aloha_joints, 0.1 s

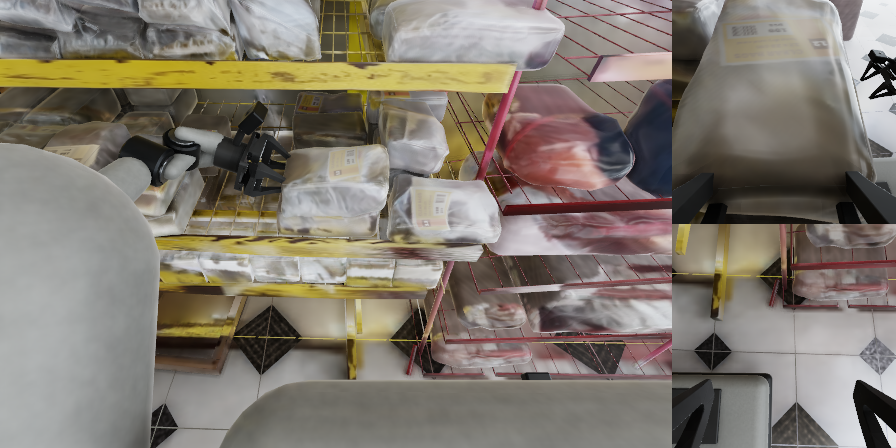R joints 59 67 5 -127 45 7 19, 236 -281 -216, 62 0 -79, 1 -100 0, 89. L joints -31 45 -26 -80 33 -6 -83, 551 144 118, -6 -93 -37, -100 6 1, 60. Torso joints 644. Base. Camera 64 61 505, 69 0 -73, 0 -100 0
[-0.545, 0.789, -0.451, -1.390, 0.576, -0.105, -1.454, 0.67, 1.036, 1.165, 0.087, -2.216, 0.787, 0.122, 0.340, 0.99, 0.644, 0.000, 0.000, 0.000]

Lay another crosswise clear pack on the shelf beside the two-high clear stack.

[-0.545, 0.789, -0.446, -1.390, 0.580, -0.110, -1.457, 0.23, 1.036, 1.165, 0.087, -2.216, 0.787, 0.122, 0.340, 0.99, 0.644, 0.000, 0.000, 0.000]
